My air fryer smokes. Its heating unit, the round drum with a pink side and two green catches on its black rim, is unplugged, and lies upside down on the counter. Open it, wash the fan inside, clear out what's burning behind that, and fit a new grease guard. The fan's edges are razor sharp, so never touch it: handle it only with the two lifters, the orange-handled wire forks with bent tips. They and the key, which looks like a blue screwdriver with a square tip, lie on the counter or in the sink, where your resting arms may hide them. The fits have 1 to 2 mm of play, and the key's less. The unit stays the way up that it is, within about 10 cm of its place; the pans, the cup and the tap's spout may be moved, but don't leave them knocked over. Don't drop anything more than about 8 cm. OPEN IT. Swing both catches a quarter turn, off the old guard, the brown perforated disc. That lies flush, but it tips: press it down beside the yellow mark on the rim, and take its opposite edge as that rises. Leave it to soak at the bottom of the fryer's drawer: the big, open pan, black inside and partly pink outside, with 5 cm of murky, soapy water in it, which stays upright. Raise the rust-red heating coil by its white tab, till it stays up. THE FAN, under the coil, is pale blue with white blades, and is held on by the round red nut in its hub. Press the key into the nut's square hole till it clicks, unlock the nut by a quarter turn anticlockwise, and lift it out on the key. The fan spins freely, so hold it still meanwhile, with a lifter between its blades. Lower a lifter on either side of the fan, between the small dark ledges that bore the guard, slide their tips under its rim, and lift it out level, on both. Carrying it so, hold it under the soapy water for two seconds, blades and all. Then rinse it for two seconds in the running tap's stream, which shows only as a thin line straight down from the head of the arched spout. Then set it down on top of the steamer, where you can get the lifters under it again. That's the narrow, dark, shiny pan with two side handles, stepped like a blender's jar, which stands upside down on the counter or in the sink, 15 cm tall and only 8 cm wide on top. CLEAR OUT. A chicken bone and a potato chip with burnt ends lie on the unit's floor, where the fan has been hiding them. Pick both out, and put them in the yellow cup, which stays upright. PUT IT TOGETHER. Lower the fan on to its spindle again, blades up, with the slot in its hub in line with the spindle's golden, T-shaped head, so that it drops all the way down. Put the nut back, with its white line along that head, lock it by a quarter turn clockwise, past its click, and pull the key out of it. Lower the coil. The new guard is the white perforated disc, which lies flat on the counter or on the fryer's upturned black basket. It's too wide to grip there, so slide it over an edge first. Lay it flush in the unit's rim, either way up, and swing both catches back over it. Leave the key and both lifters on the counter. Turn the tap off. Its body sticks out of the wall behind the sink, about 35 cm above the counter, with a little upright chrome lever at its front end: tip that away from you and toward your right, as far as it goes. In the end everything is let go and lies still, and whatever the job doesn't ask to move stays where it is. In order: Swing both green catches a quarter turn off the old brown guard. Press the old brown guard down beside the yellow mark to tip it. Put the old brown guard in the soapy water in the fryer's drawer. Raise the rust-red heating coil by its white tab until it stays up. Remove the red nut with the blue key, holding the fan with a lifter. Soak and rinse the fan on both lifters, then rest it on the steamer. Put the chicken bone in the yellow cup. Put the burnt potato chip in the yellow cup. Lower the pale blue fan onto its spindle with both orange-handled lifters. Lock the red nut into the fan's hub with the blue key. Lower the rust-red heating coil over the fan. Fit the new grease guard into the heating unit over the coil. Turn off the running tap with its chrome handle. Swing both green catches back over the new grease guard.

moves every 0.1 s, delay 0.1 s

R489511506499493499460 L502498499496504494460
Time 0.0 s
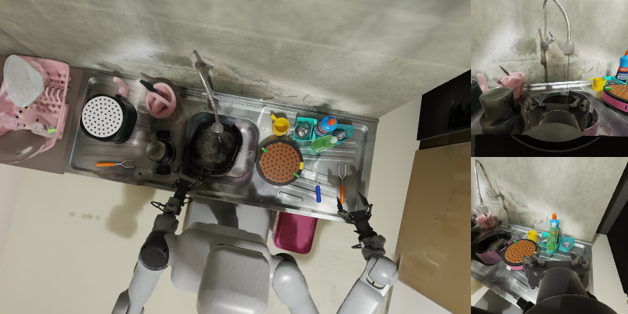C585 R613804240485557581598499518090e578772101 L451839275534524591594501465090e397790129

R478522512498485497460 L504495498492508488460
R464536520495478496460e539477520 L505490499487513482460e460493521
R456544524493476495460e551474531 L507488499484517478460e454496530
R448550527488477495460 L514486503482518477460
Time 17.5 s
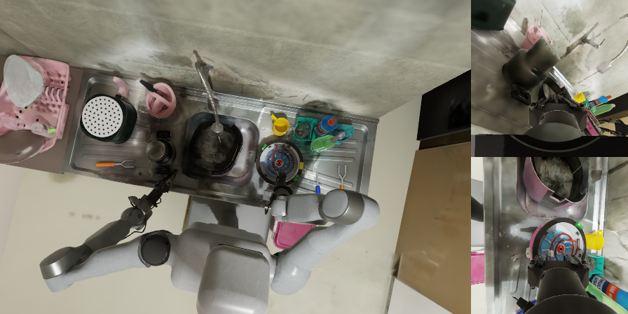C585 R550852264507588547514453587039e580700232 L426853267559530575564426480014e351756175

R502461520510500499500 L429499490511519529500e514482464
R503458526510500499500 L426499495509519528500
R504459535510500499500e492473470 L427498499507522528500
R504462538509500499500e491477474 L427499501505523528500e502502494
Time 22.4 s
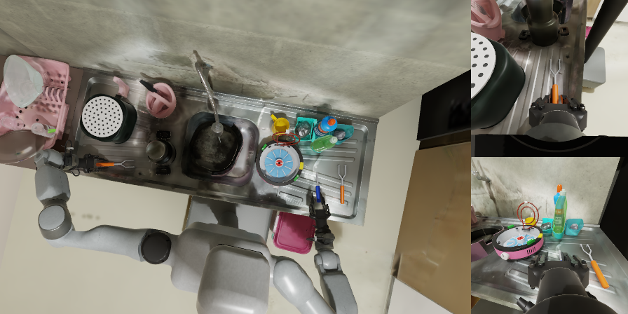C585 R595852237499547588600500501039e595747110 L340871275547588501502500400033e349756213

R519526465497499500500e489504491
R514527488
R503515503
R500505503
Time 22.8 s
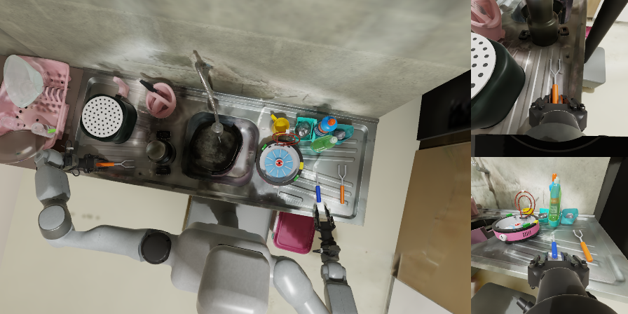C585 R601861225498550587600501502039e591747107 L340871275547588501502500400033e349756213

hold
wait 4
R501506510500500500495
R501512520
R499513526
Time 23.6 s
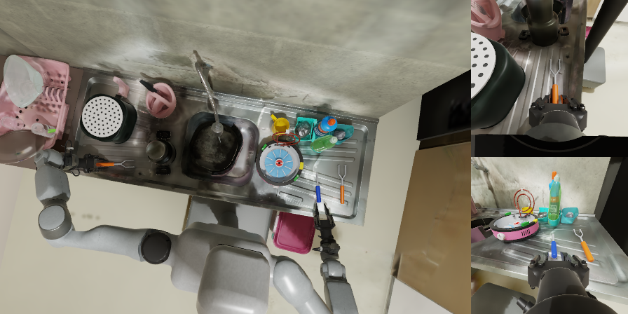C585 R601863227499550587600500502036e594750109 L340871275547588501502500400033e349756213

R498512526
R498510522
R498509518e507517508
R499508515e506516506
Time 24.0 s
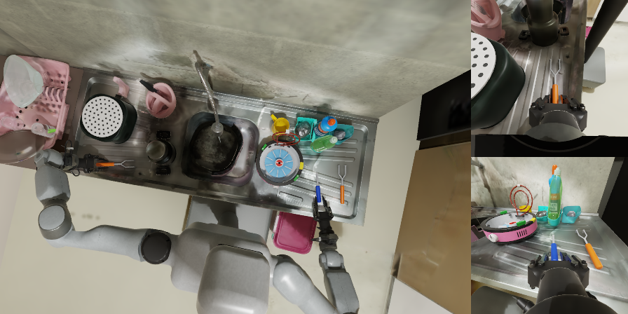C585 R601868236498549587600500502034e599757113 L340871275547588501502500400033e349756213

R500507515
R500504510
R499502504
hold
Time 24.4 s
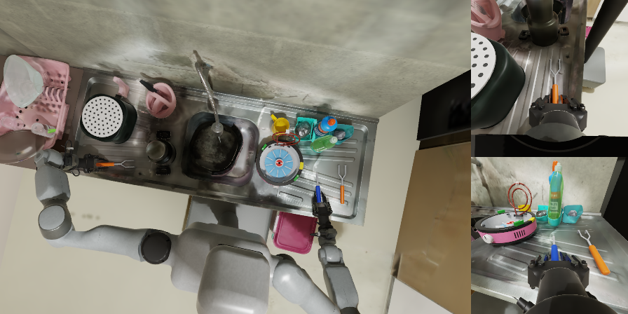C585 R601870241498549587600500502034e601761116 L340871275547588501502500400033e349756213

hold
hold
hold
R500500500500500500466 L500500500500500500466
R500500500500500500466 L500500500500500500466
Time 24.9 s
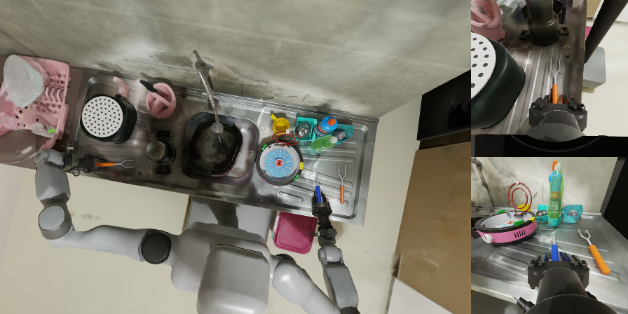C585 R601870241498549587600500502029e601762116 L340871275547588501502500400028e349756213

R500500500500500500477 L500500500500500500477
R500500500500500500481 L500500500500500500483
R500500500500500500481 L500500500500500500483
R500500500500500500481 L500500500500500500483
R500486501 L500486501
R499471501501499500490 L501472501502500500490
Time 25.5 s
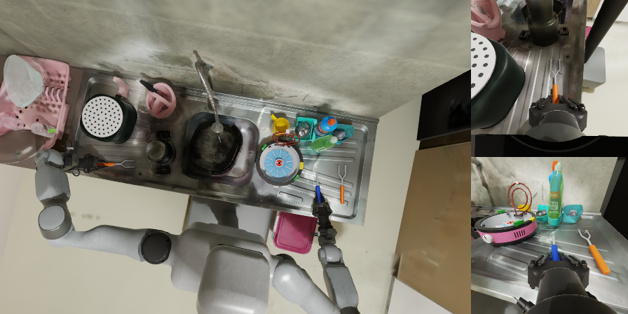C585 R601870241498549587600500502020e601761116 L340870275547589501502500400018e349756210

R485457512510489501490 L509455511512498500490
R474454521517480501490 L517445517520497500490
R469460532521476495490 L526438522527497501490e508512418
R463463541523474491490e512537518 L532437525530498503490e516518421
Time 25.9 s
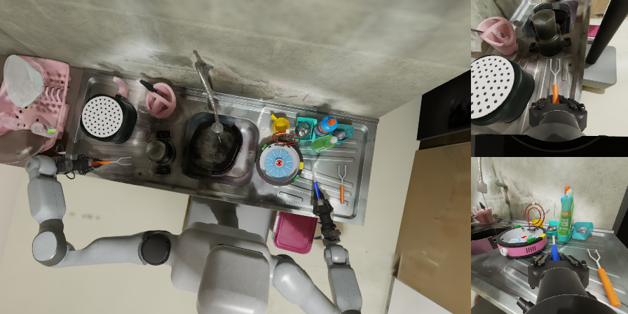C585 R593854247481534592598498521020e601760116 L342853278544588519506518402018e349756190

R456471547519471486490e514542524 L538437525531500505490
R460474552517472480490 L541438524530501507490
R461478550514472476490 L546442522529503509490
R461483545511472474490e529508550 L549445520528504511490
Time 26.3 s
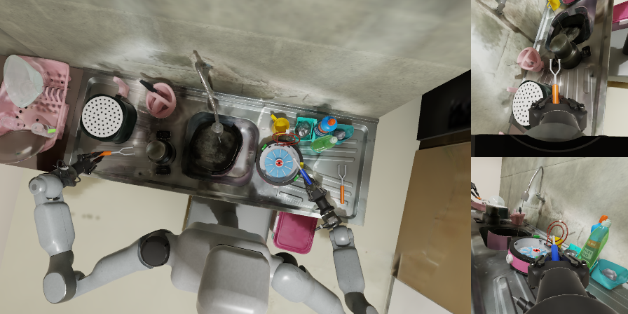C585 R577844264451521585579469553020e609771127 L354829287536575555505557418018e356764163

R466487537509473472490e526500548 L556450518526507511490
R471486533509474471490 L560454516525510512490
R474487526508475469490 L564461514524513512490
R475487520507475468490 L568467511524515511490
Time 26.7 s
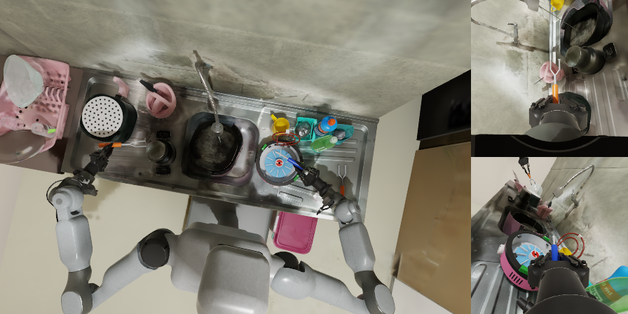C585 R565841277435537566536439570020e619769145 L373810293531556577486582445018e366773149

R477486513507476468490 L571474508523517511490
R480486510508477467490 L573479506522518511490
R483485505508478468490 L574484505521519510490e509520501
R484484502507478467490 L574487503520520509490e502512505
